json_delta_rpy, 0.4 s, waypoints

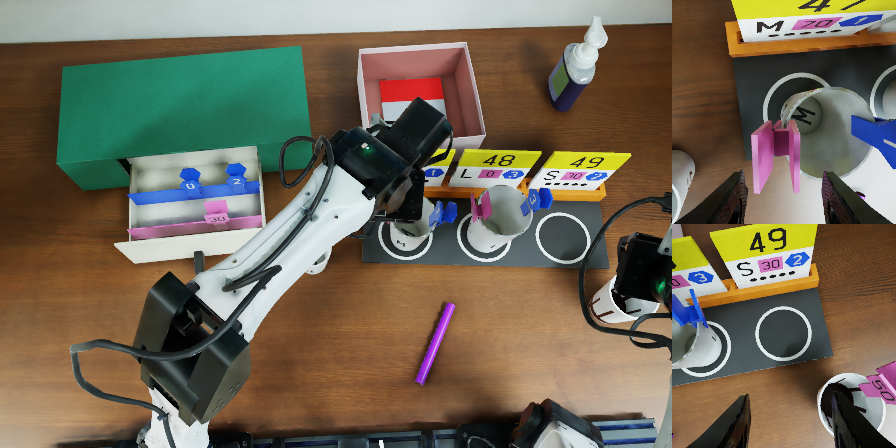R 227 -357 239, 61 -15 -78, -24 -97 -1, 38. L 337 -59 162, 26 -18 -95, -14 -98 15, 36. Camera 26 38 897, 35 -2 -93, -4 -100 1

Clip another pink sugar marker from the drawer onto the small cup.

{"right": {"position": {"x": 0.2, "y": 0.2, "z": -0.1}, "rotation": {"roll": -0.1, "pitch": 0.0, "yaw": 0.1}, "grip": 0.39}, "left": {"position": {"x": 1.3, "y": -1.9, "z": 18.1}, "rotation": {"roll": -2.0, "pitch": -1.9, "yaw": 0.0}, "grip": 0.37}}
